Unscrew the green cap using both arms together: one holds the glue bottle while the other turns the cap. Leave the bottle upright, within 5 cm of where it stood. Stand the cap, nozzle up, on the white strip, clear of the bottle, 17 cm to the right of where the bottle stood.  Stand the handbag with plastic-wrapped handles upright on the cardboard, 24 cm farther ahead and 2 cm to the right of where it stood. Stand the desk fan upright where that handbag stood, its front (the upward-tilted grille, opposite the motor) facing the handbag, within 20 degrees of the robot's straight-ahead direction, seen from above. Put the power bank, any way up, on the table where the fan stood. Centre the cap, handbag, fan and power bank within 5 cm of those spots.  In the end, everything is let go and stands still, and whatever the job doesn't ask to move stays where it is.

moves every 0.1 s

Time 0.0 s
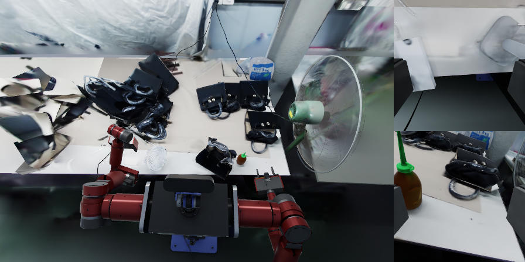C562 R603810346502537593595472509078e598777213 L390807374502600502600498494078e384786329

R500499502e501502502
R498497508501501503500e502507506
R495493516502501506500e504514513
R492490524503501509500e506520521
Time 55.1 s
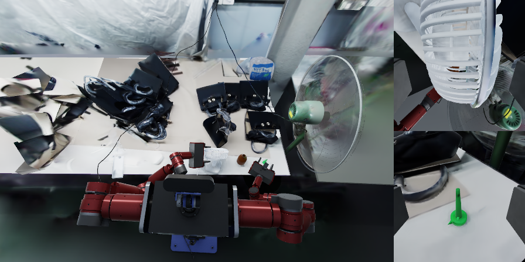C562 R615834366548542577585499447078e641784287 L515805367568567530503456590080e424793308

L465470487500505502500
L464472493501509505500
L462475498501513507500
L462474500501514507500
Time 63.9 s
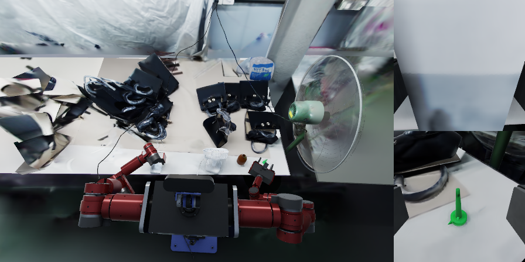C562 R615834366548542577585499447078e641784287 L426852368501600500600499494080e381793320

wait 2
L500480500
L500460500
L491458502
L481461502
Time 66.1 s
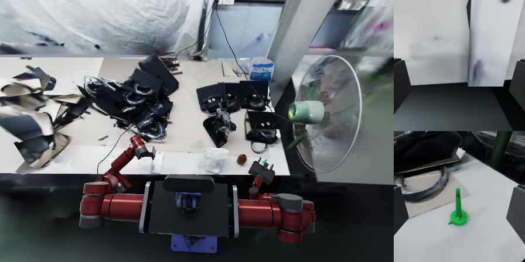C562 R615834366548542577585499447078e641784287 L414827369501600500600499493080e374788325

done
